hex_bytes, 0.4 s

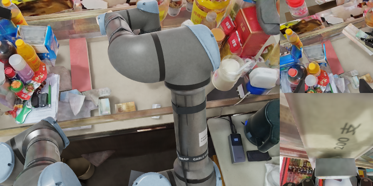R -93 1027 757, -52 57 63, -77 0 -64, 54. L -412 628 518, 12 88 47, 98 -2 -20, 87. Camera 1303, 0 92 40, 100 0 0

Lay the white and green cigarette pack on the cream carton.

81F7FB8188077FD80421D800800800800800800018
